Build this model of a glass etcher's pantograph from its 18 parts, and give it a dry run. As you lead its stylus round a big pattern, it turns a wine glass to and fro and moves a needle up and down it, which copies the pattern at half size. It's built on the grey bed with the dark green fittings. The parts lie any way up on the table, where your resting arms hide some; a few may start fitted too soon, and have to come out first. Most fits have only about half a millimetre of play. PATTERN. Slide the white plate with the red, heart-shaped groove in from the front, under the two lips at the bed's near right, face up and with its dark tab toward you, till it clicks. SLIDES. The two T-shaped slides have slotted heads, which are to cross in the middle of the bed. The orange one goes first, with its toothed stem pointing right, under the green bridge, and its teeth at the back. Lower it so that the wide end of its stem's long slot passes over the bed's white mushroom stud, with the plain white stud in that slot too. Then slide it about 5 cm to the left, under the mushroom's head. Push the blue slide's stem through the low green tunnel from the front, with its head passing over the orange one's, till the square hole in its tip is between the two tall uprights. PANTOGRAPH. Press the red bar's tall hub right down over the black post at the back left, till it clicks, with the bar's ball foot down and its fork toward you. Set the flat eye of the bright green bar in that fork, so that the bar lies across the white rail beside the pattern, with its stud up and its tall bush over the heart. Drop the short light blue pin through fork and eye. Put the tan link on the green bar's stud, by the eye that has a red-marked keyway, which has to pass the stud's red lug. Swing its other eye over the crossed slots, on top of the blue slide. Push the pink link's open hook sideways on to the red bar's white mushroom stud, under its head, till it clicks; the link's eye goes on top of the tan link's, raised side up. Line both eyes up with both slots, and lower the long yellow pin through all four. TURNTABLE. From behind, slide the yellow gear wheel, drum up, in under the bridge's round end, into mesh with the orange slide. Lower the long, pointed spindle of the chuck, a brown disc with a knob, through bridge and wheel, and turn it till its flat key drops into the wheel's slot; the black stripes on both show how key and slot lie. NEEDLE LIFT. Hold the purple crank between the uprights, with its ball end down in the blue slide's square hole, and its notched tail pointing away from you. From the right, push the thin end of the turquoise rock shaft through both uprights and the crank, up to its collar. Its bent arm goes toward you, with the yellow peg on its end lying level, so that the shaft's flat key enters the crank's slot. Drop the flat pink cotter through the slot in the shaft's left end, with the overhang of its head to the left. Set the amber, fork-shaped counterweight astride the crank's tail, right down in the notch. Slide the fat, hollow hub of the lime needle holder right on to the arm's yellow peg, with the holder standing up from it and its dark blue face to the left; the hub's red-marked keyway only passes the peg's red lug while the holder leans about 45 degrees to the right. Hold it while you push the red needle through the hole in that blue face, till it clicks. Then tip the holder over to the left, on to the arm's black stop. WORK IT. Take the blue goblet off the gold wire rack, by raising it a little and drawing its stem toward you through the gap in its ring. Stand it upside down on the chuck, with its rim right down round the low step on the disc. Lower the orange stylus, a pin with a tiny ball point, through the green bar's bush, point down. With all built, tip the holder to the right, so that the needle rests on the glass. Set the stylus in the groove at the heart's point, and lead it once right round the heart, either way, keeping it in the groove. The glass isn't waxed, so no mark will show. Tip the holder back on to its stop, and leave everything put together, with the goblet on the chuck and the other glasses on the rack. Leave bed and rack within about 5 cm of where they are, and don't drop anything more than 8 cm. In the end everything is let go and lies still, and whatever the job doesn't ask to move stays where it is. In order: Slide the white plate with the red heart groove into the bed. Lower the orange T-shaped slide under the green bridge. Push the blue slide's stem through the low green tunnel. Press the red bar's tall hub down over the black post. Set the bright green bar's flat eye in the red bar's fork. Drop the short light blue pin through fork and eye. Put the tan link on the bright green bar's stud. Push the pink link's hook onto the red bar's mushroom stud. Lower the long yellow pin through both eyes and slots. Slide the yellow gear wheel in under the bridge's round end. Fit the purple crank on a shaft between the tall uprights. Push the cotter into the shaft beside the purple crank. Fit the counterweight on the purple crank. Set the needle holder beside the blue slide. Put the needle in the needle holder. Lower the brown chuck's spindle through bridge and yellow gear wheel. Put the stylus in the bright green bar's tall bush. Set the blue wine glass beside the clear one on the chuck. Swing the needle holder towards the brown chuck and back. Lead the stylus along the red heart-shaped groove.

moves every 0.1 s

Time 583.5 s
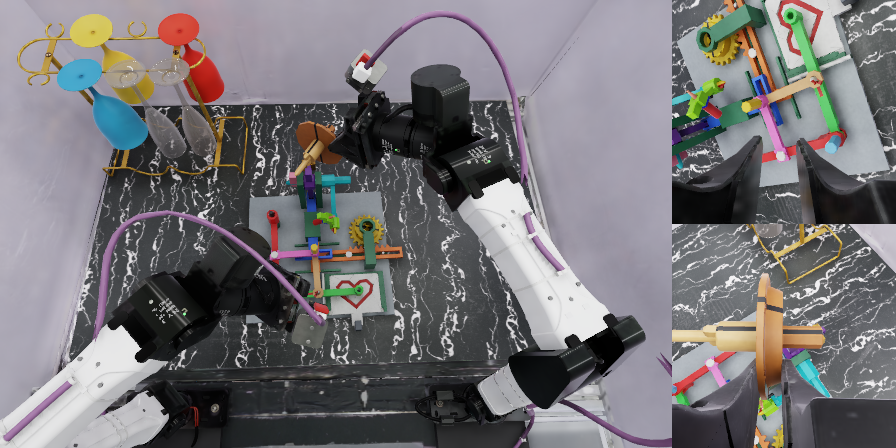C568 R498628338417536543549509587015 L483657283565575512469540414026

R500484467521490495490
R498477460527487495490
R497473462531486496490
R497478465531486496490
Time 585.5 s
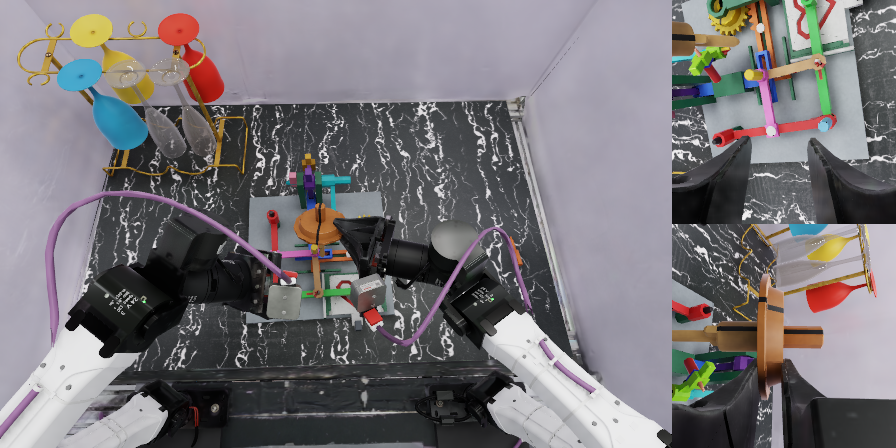C568 R498641303404514525498409542015 L475650288568571516489532406041

R496505493527491502490 L513473518485493491500
R496507495526492501490 L516478517486494492500
R497511497524493501490 L515482513488494493500
R497515497521494500490 L515482511490494493500
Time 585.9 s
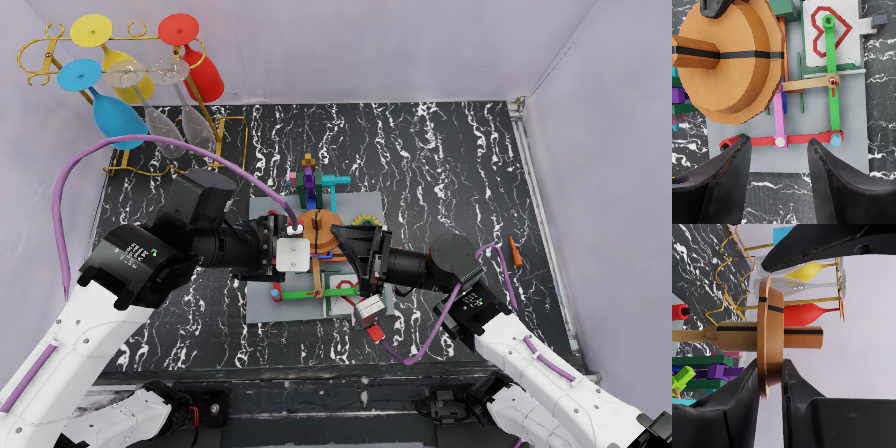C568 R497645301402508521496402521015 L479646296571569514498522403041

R498517497518495500490 L515484511491495493500
R499512498517495501490 L514486509492495494500
R500509498516496501490 L513486509493496494500
R501508498513497501490 L512487506494497494500
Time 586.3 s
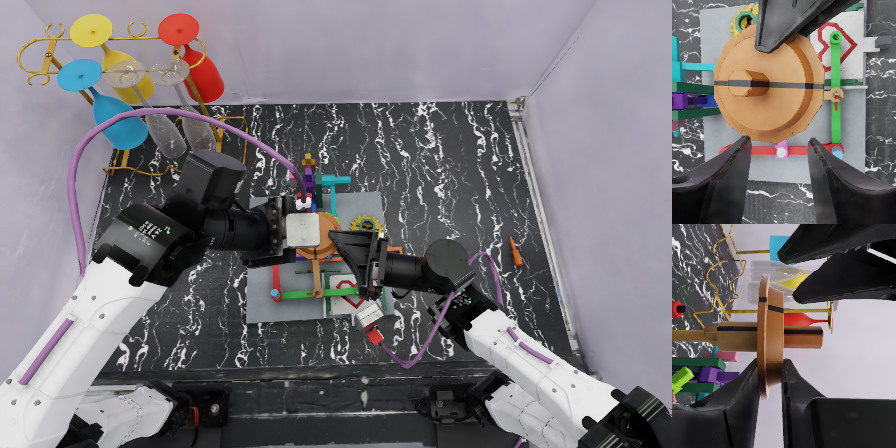C568 R497649301402506518496400508015 L482644300572568514504516401041

R501508498511497500490 L510487504495497495500
R501508498510497500490 L510487504496498495500
R501512499510498500490 L510486505497498495500
R502513498508498500490 L509488504498498495500
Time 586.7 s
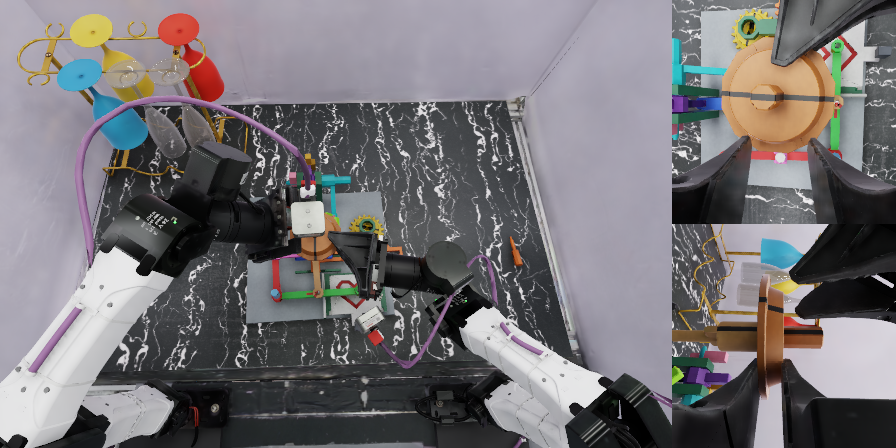C568 R496651301401504516496400499015 L484644302572568514507513401041

R502513498507498500490 L507489501498499495500
R502510498507498500490 L506488500499500495500
R502507498506499500490 L506488500500500495500
R502508498504499500490 L506487500500501496500
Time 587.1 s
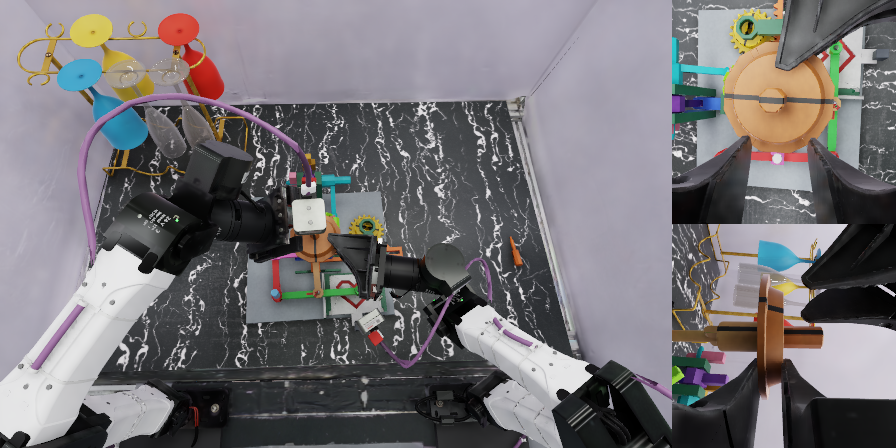C568 R496652301401502515496400493015 L484644302572568513508511401041

R502507498 L506488501501501496500
R502507499 L505488501501501496500
R502508499 L503493499
R502509499 L502497499
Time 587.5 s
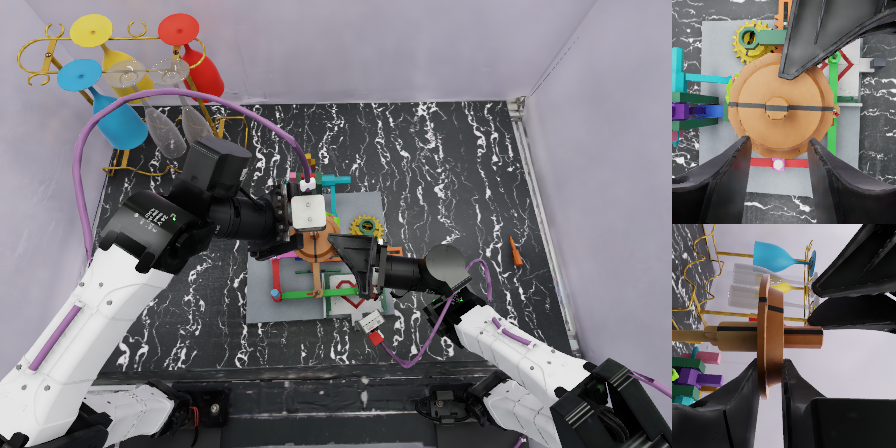C568 R497652301401502514497400491015 L486642302575565513507511401041

R502509499 L501498500
R501506499 L500498501
hold
hold
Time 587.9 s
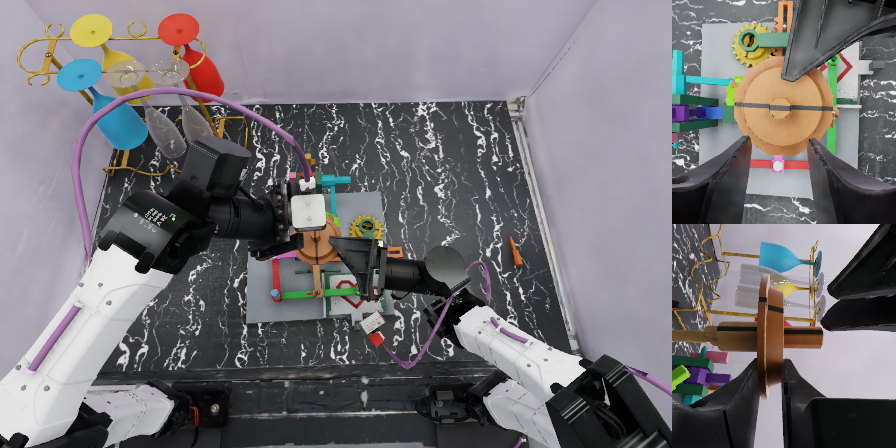C568 R497654300401502514496400491015 L486641302575565513507511401041

hold
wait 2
L501502501
L502503501
L505506501499500501500
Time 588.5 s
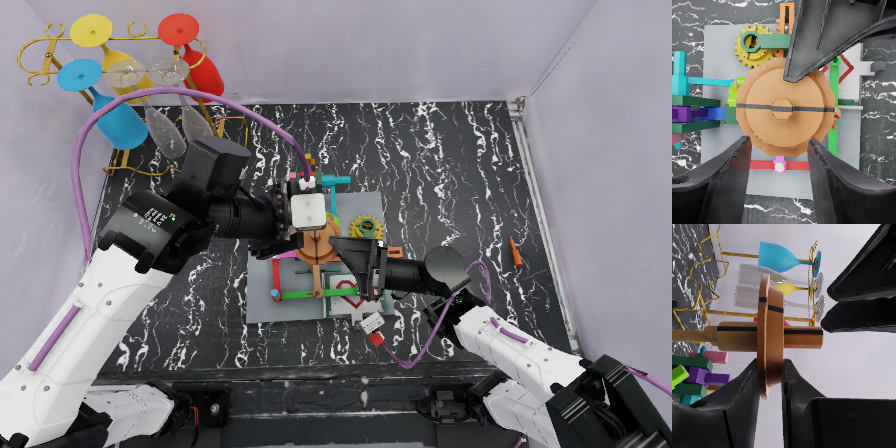C568 R497654300401502514496400491015 L486641302575564513508512401041

L507509501
L509513500497501502500
L510515501497501502500
L512516500497502503500
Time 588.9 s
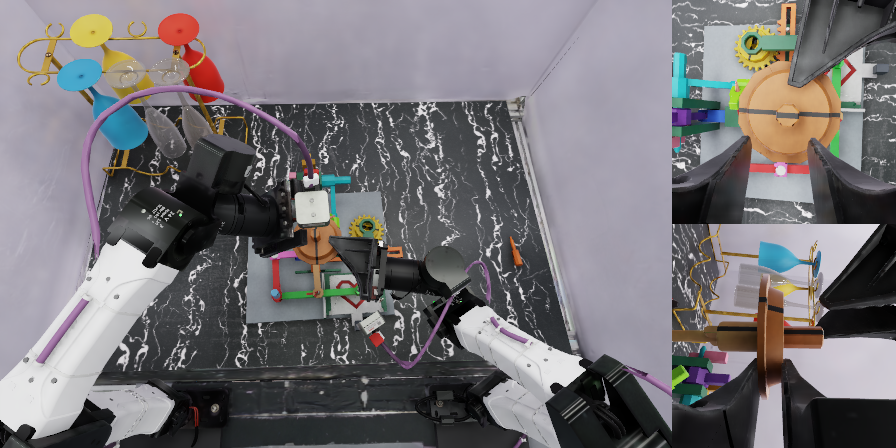C568 R497654300401502514496400491015 L487643303575565513508510401041

L513515498497502503500
L510512498497502503500
L509510498498501502500
L508508499498501502500
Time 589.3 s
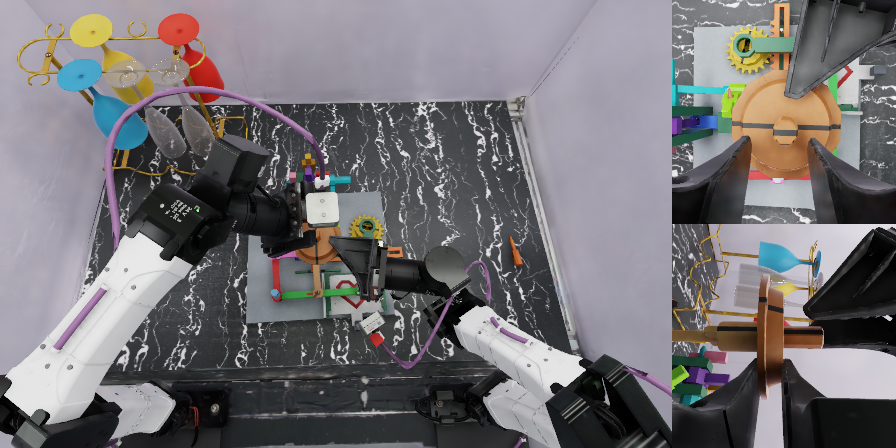C568 R497654300401502514496400491015 L490645304575566510506508400041

L508508498
L508509499498502503500
L508509499498502503500
L507507498499501502500
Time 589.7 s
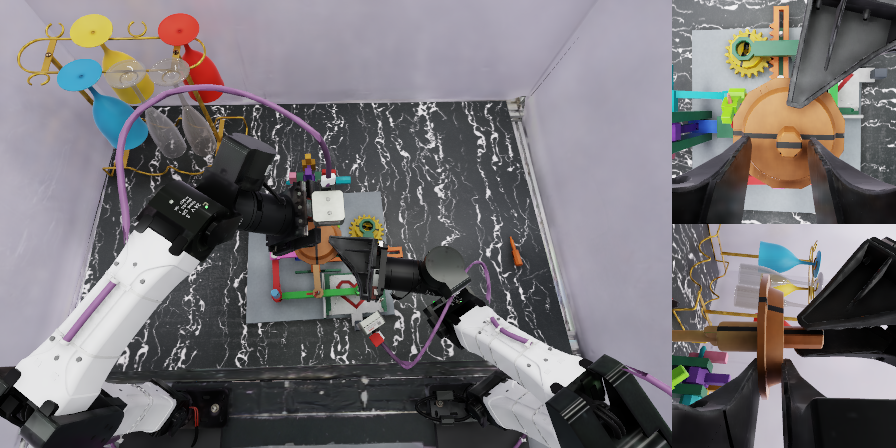C568 R497654300401502514496400491015 L492647304574566508505507400041

L504507496
L502505495
L502505496
L501506496
L501506495
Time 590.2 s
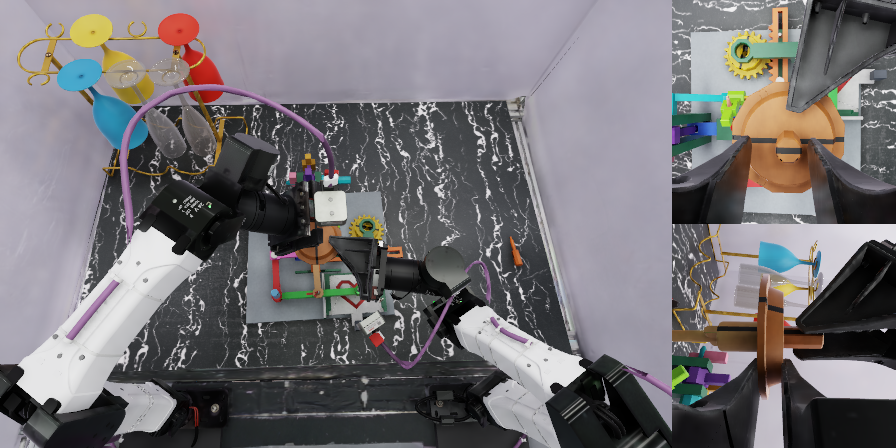C568 R497654300401502514496400491015 L492647304575566508504507400041

L501505496
L500505497
L498505499
L497505500
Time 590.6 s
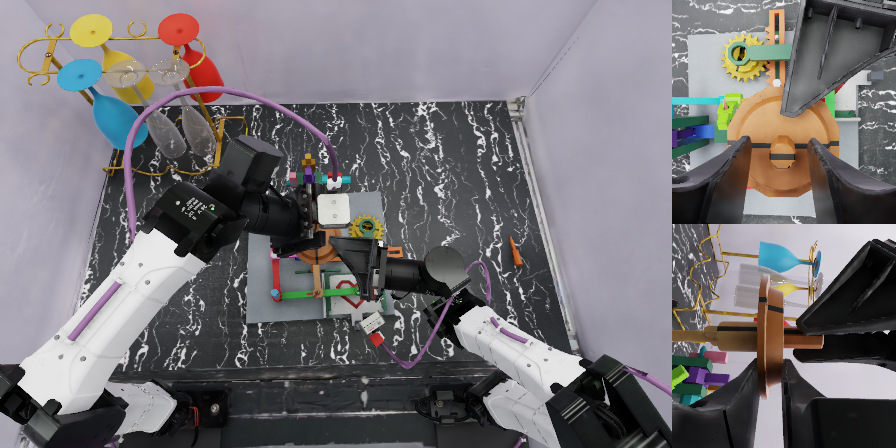C568 R497654300401502514496400491015 L493647303574567507504507400041

L497505500
L498504500
L499502500
hold
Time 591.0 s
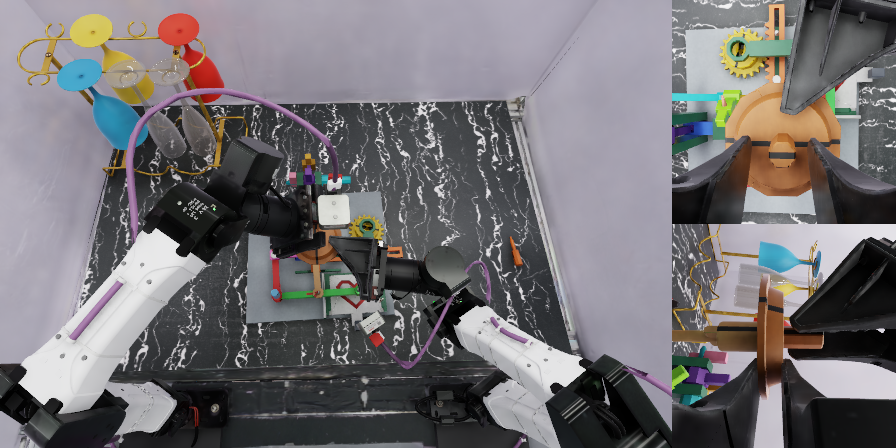C568 R497654300401502514496400491015 L493648303573567507504506400041

hold
L500500499500500500460
L499500499499500500460
L499500499500500500472
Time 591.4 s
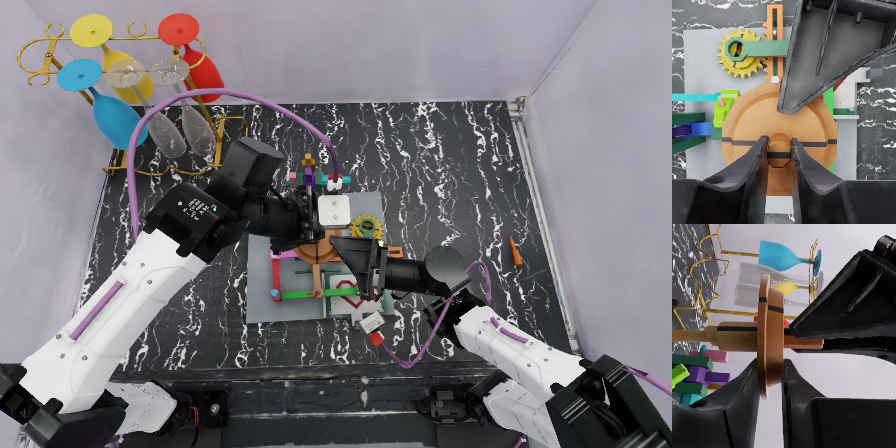C568 R497654301401502515496400491015 L493648303574567507504506400016

L499500501500500500485
L499500501500500500485
L499500501500500500485
R500499500500500500520
R500499500500500500520
R504500499500501500518
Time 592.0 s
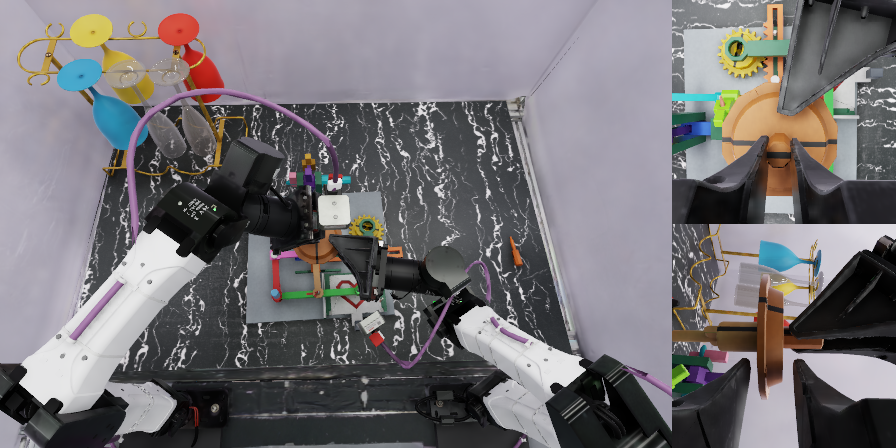C568 R497654301401502514496400491033 L493648303573567507504506400016

R509499499
R516500497501504500500
R522503497500506500500
R523506497500506500500
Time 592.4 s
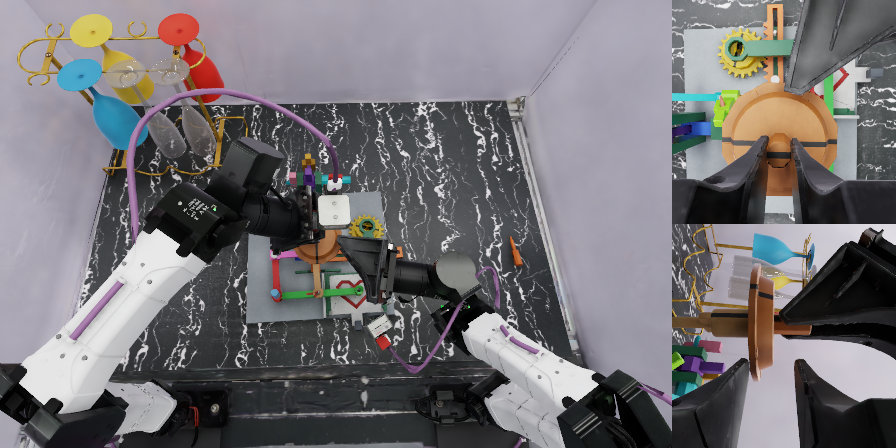C568 R501653299401501517497401489034 L493648303573568507504506400016

R521506499499506500500
R517506500499505499500
R511505500499504499500
R509506500498503499500
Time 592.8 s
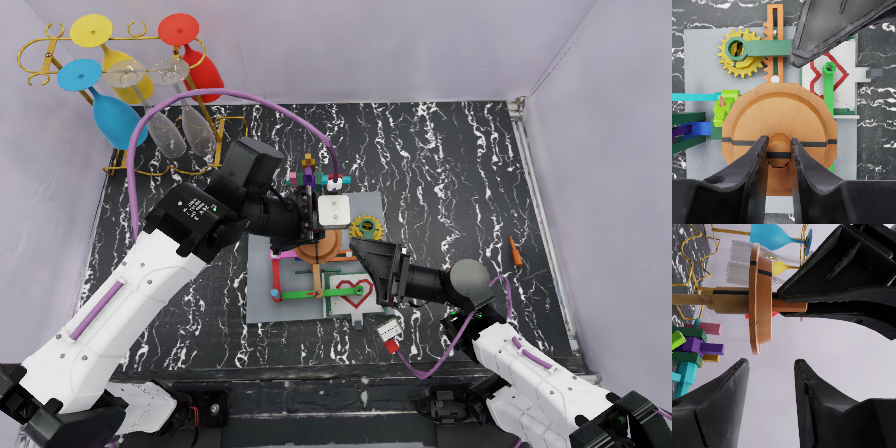C568 R506652299402499521498401487034 L493648303573568507504506400016

R509509501496504499500
R511513502494504499500
R511513502493505499500
R511512502492505500500
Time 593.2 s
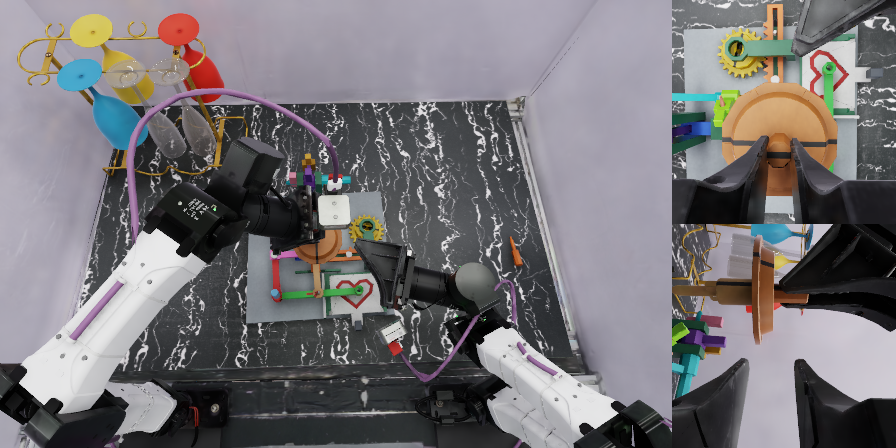C568 R508652298403500524497401488034 L493648303573568507504506400016

R508512502492504500500
R506511503493503500500
R504510505493503499500
R504510504494503499500
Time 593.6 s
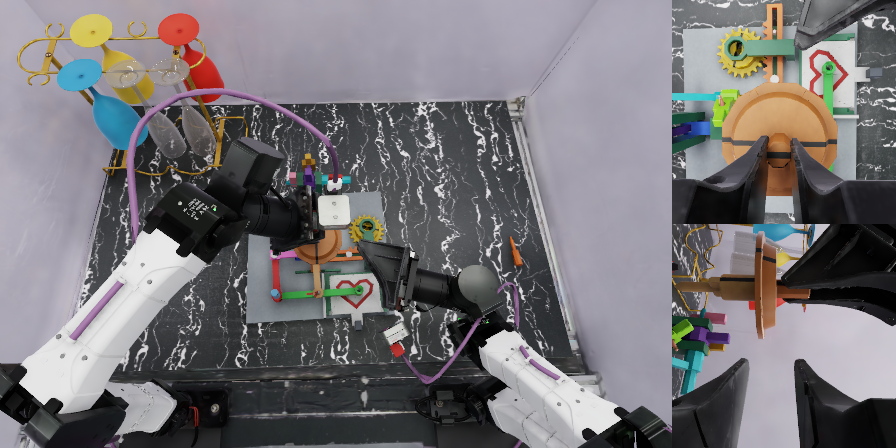C568 R509653298403500524497401489034 L493648303573568507504506400016

R503510504494502499500
R503508504495502500500
R503507504495502500500
R502507503496502500500
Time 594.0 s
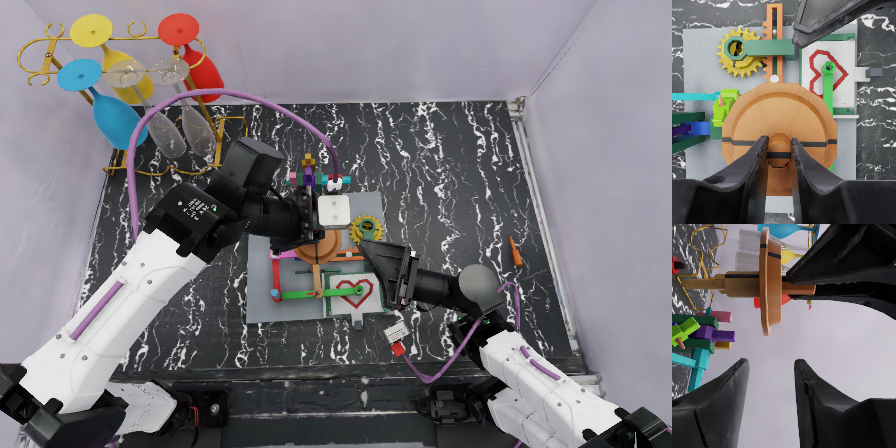C568 R510654298403501525497400492034 L493648303573568507504506400016

R501506502497501500500
R500505502
R500502501
hold
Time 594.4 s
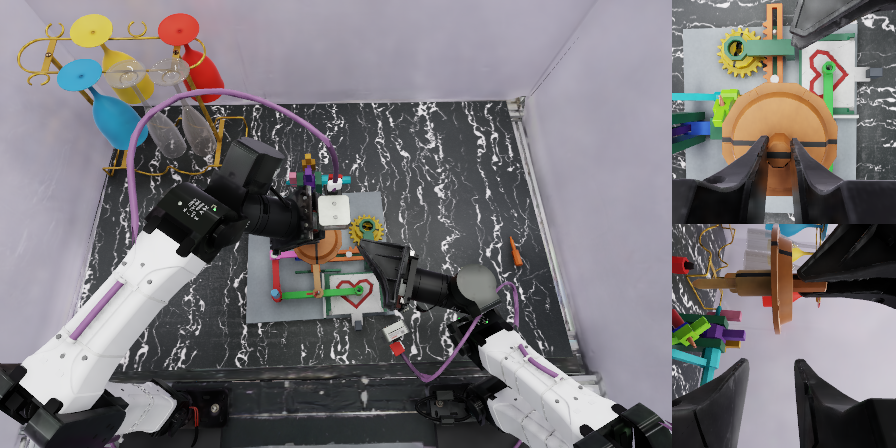C568 R510656299404502526497400495034 L493648303573568507504506400016

R500498500
R500498500
R500497500
R500498500
R500498500
R500497500
R500498499
R500498499
R512503499496505501500 L503500502500498500490
R524509499490509501500 L505501504500495500490
R536514500484514503500 L509504508499489499490
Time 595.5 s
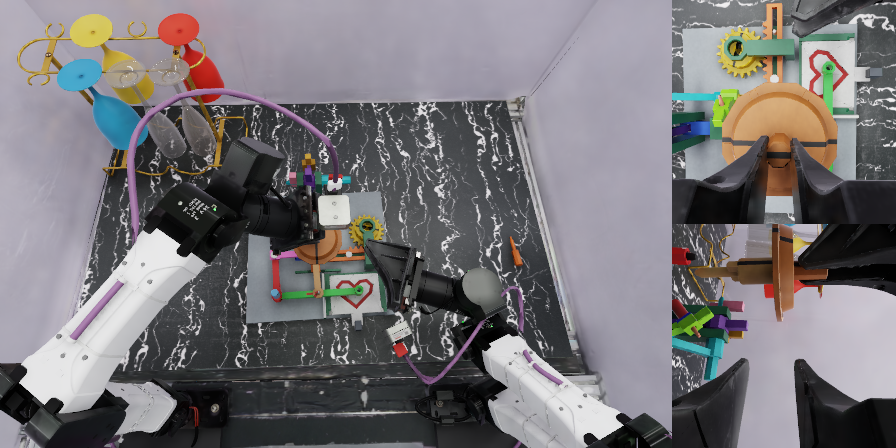C568 R514656299405501531498400498034 L493648303573568507505505400016

R541519501480516503500 L512506513499482499490
R542525501476517505500 L517509518499476499490
R541531501473517505500 L519510522499471499490
R541532500472516507500 L520509526500467498490
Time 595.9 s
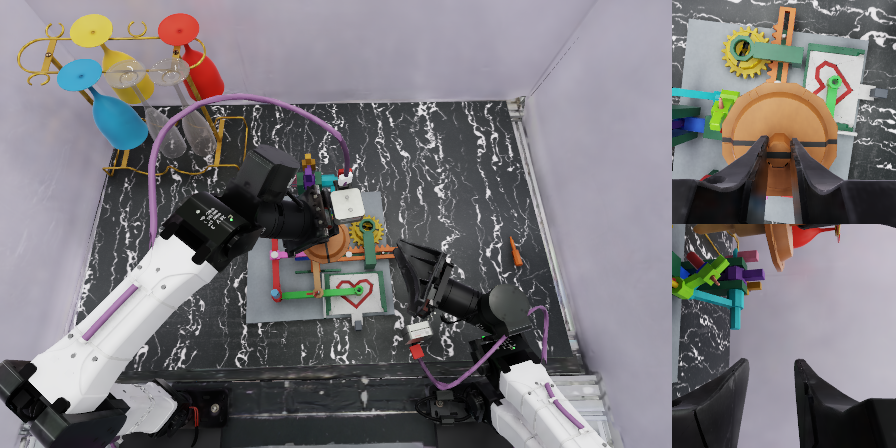C568 R528658300412502548504401513034 L497651305571568517521503402016

R541533500472516508500 L521509529500465497490
R541534499472516509500 L520511531499463497490
R539535497472515510500 L520510532499463497490
R538531497474514512500 L519509532500462497490
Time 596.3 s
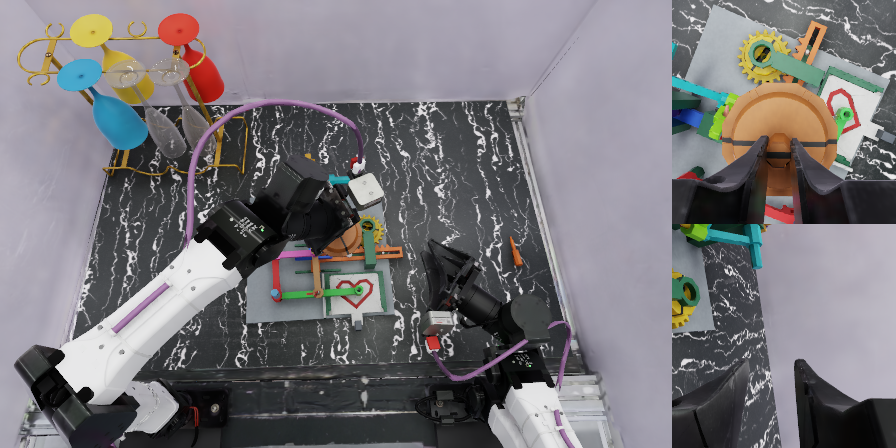C568 R542663301424506565517406528034 L504656310563570533547500412016

R538529496475514514500 L519506532501462496490
R537528496476514515500 L520499532503462495490
R536525495477513516500 L521492534505462493490
R535524495479513517500 L522487535506461492490
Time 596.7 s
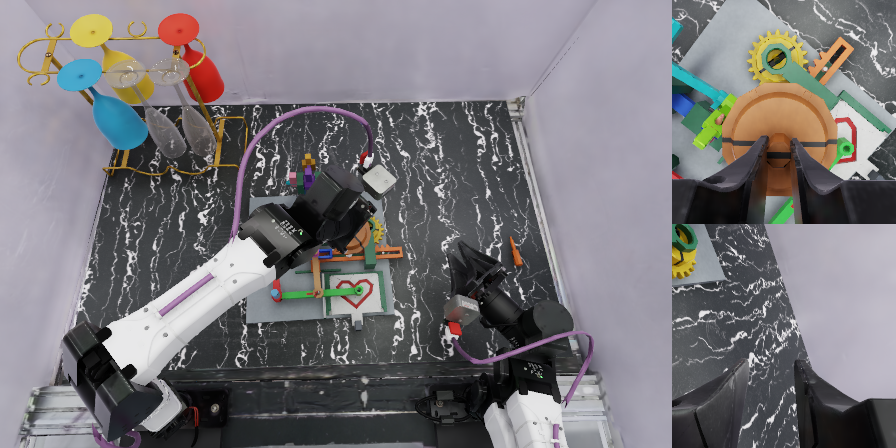C568 R557668303438510578535415539034 L509663315549574546569499428016

R535525495480512518500 L521488534506461492490
R533525495481512519500 L519490532505462493490
R532527495481512520500 L515493529504464495490
R531528495483511521500 L509494524503467496490
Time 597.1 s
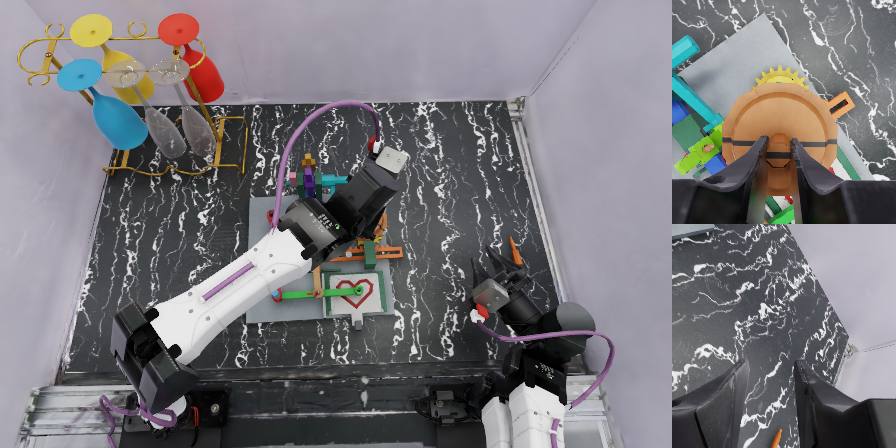C568 R571673303452514587555428542034 L517664322537572559587496450016

R530527495484511521500 L505495521503469497490
R530525495486512521500 L501495516503473498490
R528522496489512520500 L500493514504476498490
R528519496492512519500 L499493511504481499490
